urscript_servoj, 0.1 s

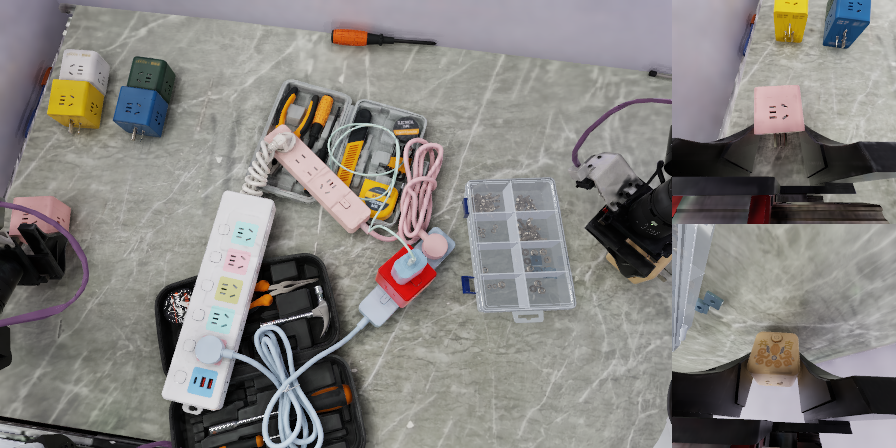R joints -10 131 106 -66 1 -62, 413 -412 37, 0 -2 -100, 79 -61 1, 58. L joints 41 94 21 41 30 16, 312 473 32, 89 10 -44, 13 -99 3, 61. Camera 157 -3 787, 30 5 -95, 15 -99 0
servoj([-0.1670, 2.2877, 1.8556, -1.1441, 0.0218, -1.0791]) # right
rq_move(88) # right
servoj([0.7179, 1.6368, 0.3728, 0.7175, 0.5273, 0.2706]) # left
rq_move(80) # left

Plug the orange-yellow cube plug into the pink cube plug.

servoj([-0.1694, 2.2857, 1.8849, -1.1762, 0.0204, -1.0820]) # right
rq_move(128) # right
servoj([0.7132, 1.5783, 0.3956, 0.6721, 0.5183, 0.2608]) # left
rq_move(127) # left
